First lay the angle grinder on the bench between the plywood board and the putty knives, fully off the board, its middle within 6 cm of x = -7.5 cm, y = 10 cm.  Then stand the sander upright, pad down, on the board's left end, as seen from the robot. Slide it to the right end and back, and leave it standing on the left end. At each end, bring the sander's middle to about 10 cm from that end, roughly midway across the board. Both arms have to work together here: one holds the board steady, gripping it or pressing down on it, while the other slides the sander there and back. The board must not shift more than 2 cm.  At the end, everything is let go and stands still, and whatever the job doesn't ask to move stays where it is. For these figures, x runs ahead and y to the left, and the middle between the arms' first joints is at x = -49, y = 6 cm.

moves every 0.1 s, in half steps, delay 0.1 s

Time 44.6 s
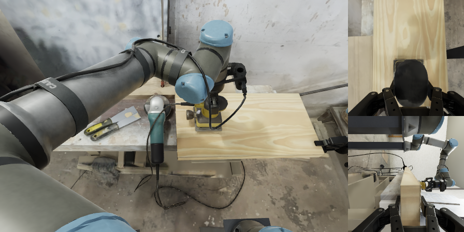C560 R645683318400498498502400500045 L538650343517599500501500400063

L500508500
R500500500500500500460 L500508500
R500500500500500500460 L500506500
R500500500500500500460 L499508498
R500498500500500500462 L499508498
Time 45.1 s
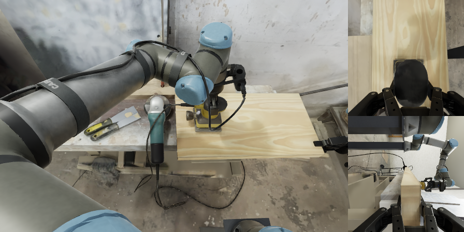C560 R645683318400498498502400500038 L538651343517599500501500400063

R500498500500500500462 L499508498
R500500500500500500462 L500506500
L500508500
L500508500
L499506498
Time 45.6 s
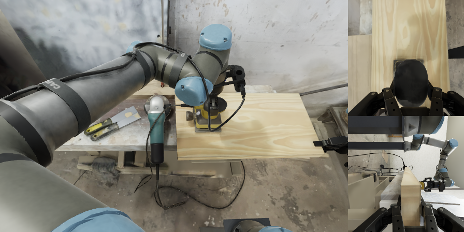C560 R645683318400498498502400500038 L538652344517599500501500400063

L499506498
L499506498
L500504500
L500504500
L500504500
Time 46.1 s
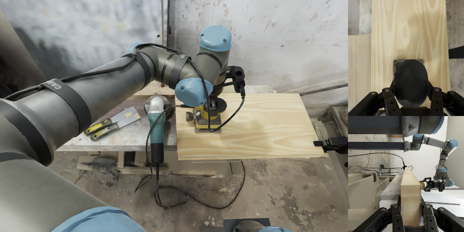C560 R645683318400498498502400500038 L539653343517599500501500400063

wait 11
L500494500500500487490
L503486500501500474490
L514486499499500476490
L527490500499500486490
L534496499
L536498501
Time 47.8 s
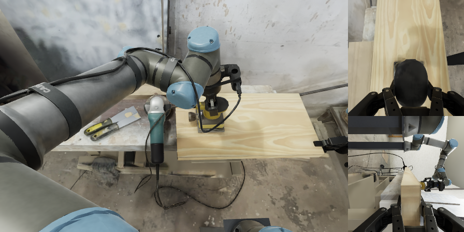C560 R645683318400498498502400500038 L541652343528596500501499400063

L538496501502500496490
L537496503
L536496501501500494490
L536496501
L536494501
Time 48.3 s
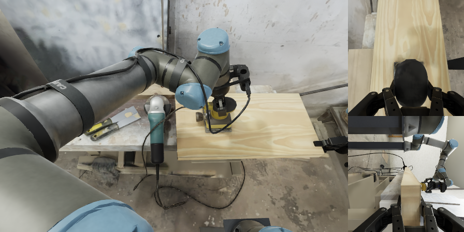C560 R645683318400498498502400500038 L548652343530595500501500400063

L537494500500500497490
L536496501
L536498501501500494490
L537496503
L536496501
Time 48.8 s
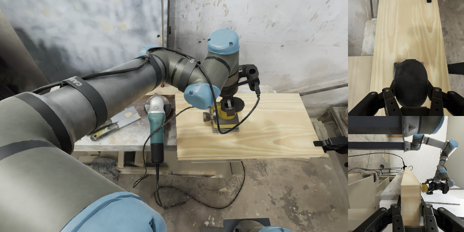C560 R645683318400498498502400500038 L556652344532595500501500400063

L537496500499500496490
L536496501
L536494501
L536494501502500496490
L536496501
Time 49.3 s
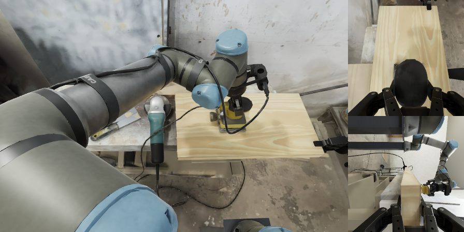C560 R645683318400498498502400500038 L564652344535594500501500400063

L536496501501500494490
L537496500
L536496501
L538496501500500497490
L536496501
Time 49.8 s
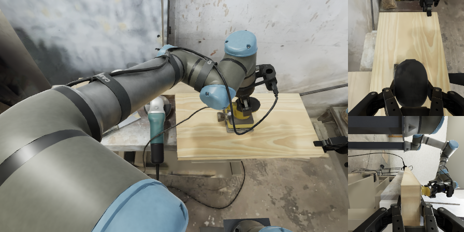C560 R645683318400498498502400500038 L571652344537593500502500400063

L534496499501500494490
L536494501
L536494501
L538496501500500497490
L537496500
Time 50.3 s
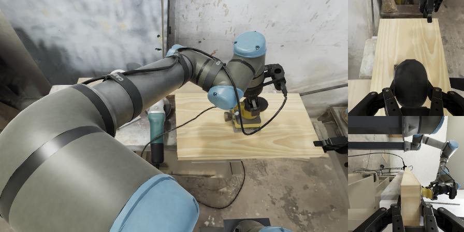C560 R645683318400498498502400500038 L578652344539592501502500400063

L536496501499500496490
L537494500
L534496499499500496490
L536496501
L534496499501500494490
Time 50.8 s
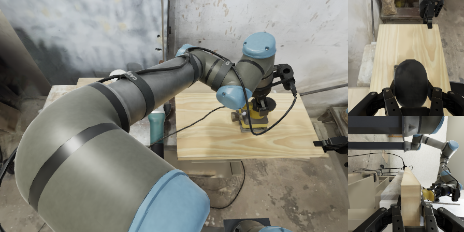C560 R645683318400498498502400500038 L586652344541591500502500400063

L537494500
L537494500
L538494501499500496490
L536496501
L536496501501500494490
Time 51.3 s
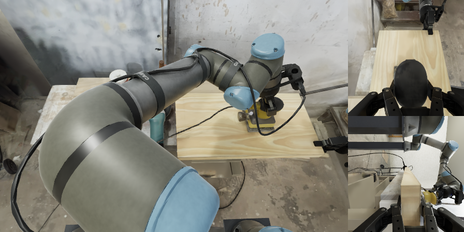C560 R645683318400498498502400500038 L594653344543590500502499400063

L536494501
L534496499
L537494500499502496490
L534496499
L536494501499500496490
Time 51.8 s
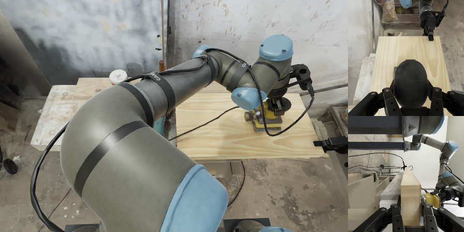C560 R645683318400498498502400500038 L601653344545589500502500400063

L536494498
L537496500502500496490
L537496500
L534496502501500494490
L536494501
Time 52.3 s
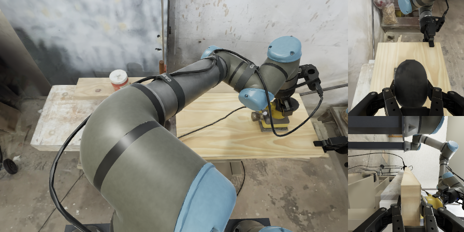C560 R645683318400498498502400500038 L608653344547588501501500400063

L534494499
L537494500499500496490
L534496499
L536494501501500494490
L539494499
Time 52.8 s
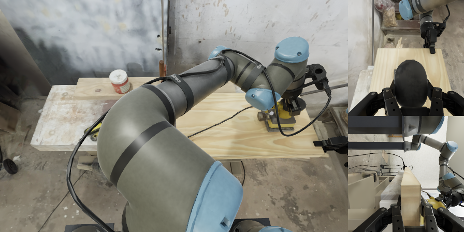C560 R645683318400498498502400500038 L616653345549587500502499400063

L537494500
L536494501499502496490
L533494501
L533496501499500496490
L533494501
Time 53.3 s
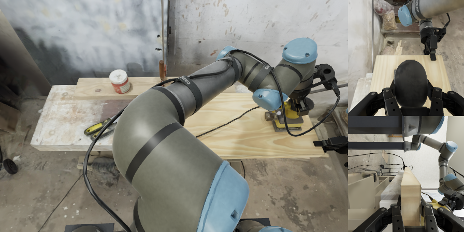C560 R645683318400498498502400500038 L623653345551586500501499400063

L529496499500500497490
L527494500
L524496499500500497490
L524494499
L522494499500500497490
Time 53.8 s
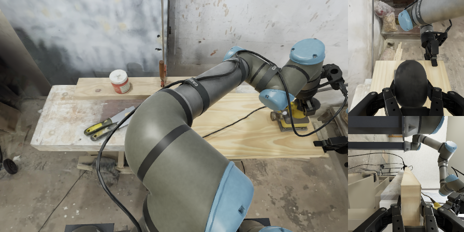C560 R645683318400498498502400500038 L629653345552585501502500400063

L520494500
L516494498500500497490
L516494498
L514494499
L513494500
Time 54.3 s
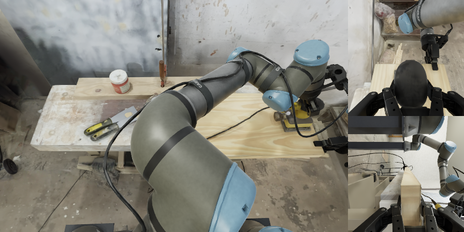C560 R645683318400498498502400500038 L632653345553585501502500400063

L512494499500500497490
L510496497
L510496500
L509498498
L507498500
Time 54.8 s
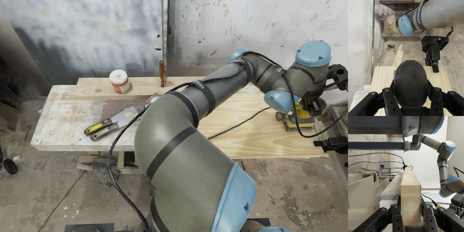C560 R645683318400498498502400500038 L634653345554584501502500400063

L507498500
L507498500
L507500500
L506500498
L504500499
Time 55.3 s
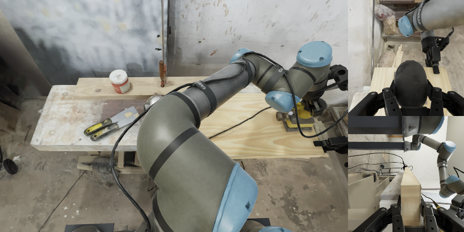C560 R645683318400498498502400500038 L636654345554584501502500400063

L506500498
L506500498
L506502498
L506502498
L504502499
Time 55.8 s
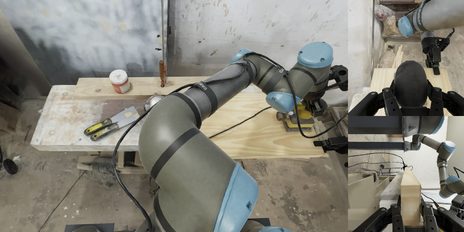C560 R645683318400498498502400500038 L637654345554584501502500400063

hold
hold
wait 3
L500494497499502506490
L499486498500502513490
L499484498499500518490
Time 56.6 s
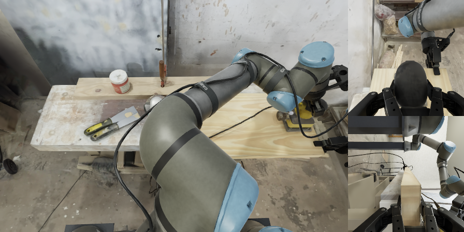C560 R645683318400498498502400500038 L637654345552586501501500400063

L499486498499500518490
L492492499500500517490
L486494498500500517490
L477494500501500512490
L473494500500500507490
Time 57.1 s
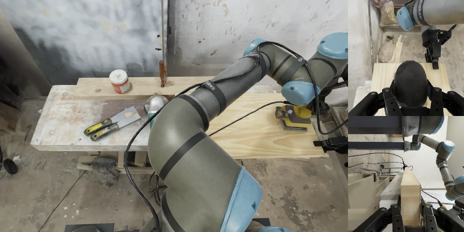C560 R645683318400498498502400500038 L635652345540592501502500400063

L467496499
L466494501501500504490
L473490500
L473490500
L470490500500500503490
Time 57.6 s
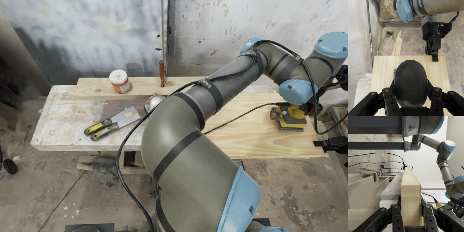C560 R645683318400498498502400500038 L628653345536593501501500400063

L466490501
L466490501
L466490501501500502490
L467488502
L467488502500500503490
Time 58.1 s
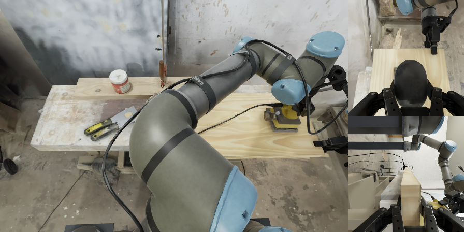C560 R645683318400498498502400500038 L621653344534594500501500400063

L466490501
L476490501
L476490501501500502490
L474490502
L466490501
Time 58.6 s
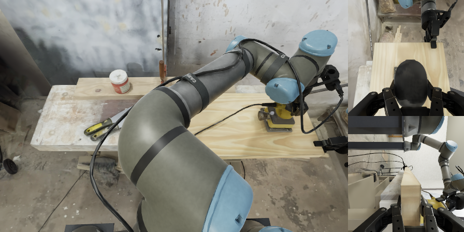C560 R645683318400498498502400500038 L615653344533595500501499400063

L466490501501500502490
L467490499
L466490501500500503490
L466490501
L467490502500500503490
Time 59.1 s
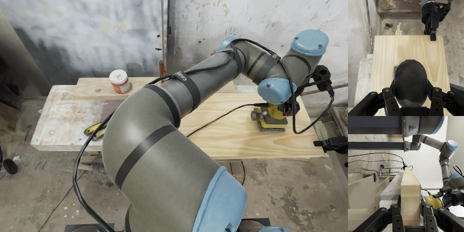C560 R645683318400498498502400500038 L606653344530595500501499400063

L476490501
L476490501
L473490500501500502490
L466490501
L466490501
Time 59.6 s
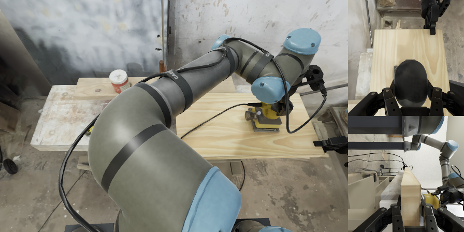C560 R645683318400498498502400500038 L600653344528596500501500400063

L466492501501500502490
L467490499
L466490501500500503490
L466492501
L477492502
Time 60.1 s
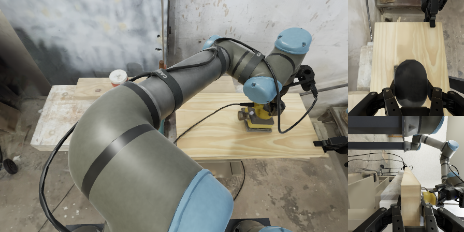C560 R645683318400498498502400500038 L593653344527596500501499400063

L476492501501498502490
L473490500
L466490501502500503490
L466492501
L466492501500500503490
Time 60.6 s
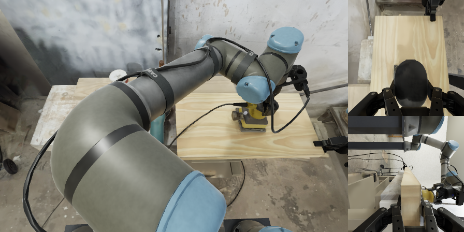C560 R645683318400498498502400500038 L587652344525597500501500400063

L466492501
L466492501500500503490
L466492501
L474492502
L476492501501500502490
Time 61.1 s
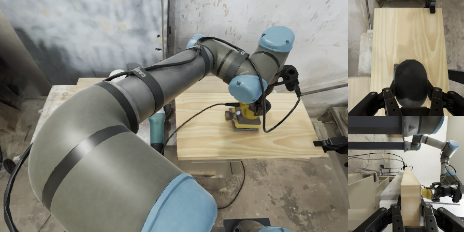C560 R645683318400498498502400500038 L580652344523597500501499400063

L474492499
L466492501502500503490
L466492501
L466492501500498503490
L466492501
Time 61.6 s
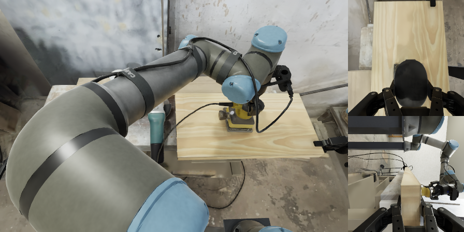C560 R645683318400498498502400500038 L573652344521598500501500400063

L466492501500500503490
L464494499
L476494501
L476494501501500502490
L474492502
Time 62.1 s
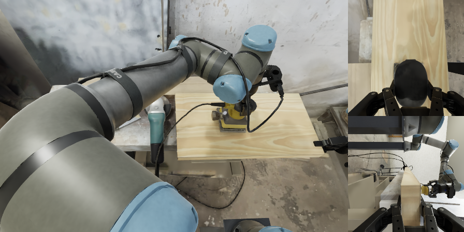C560 R645683318400498498502400500038 L566652344519598500501500400063

L464492499500500503490
L464494499
L466494501500500503490
L466494501
L466492501502500503490
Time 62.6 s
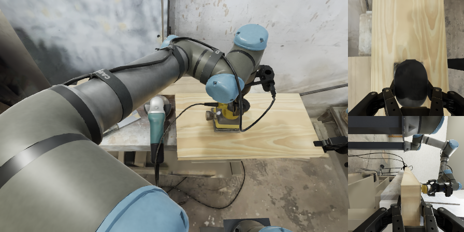C560 R645683318400498498502400500038 L559652344517599500501499400063

L464494499
L476494501501498502490
L476494501500498503490
L474492499
L466492501
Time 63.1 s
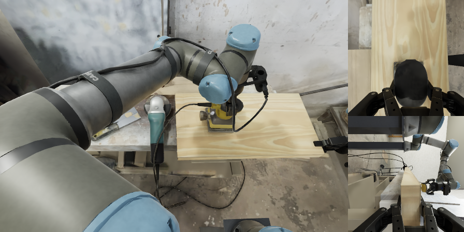C560 R645683318400498498502400500038 L552652343515599500502500400063

L467494499501500502490
L473494500
L476494501
L477494502501500502490
L478494501
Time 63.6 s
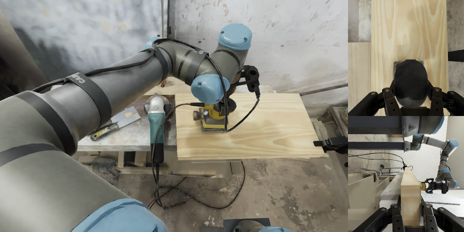C560 R645683318400498498502400500038 L547652343514599500502500400063

L480494500
L482494499
L486494501
L488494501500500500490
L488494501
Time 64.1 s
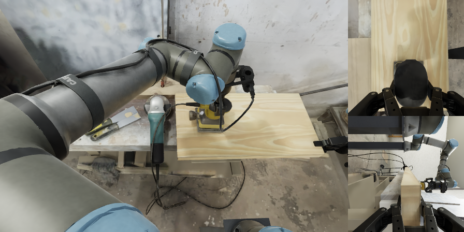C560 R645683318400498498502400500038 L543652343513599500502500400063

L492494499
L493496500
L493498500
L493500500
L491500502
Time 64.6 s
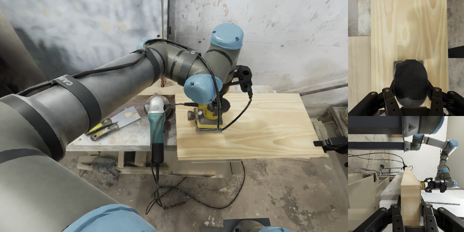C560 R645683318400498498502400500038 L541652343512599500501500400063

L493500500
L493500500
L494500502
L494500502
L494500502
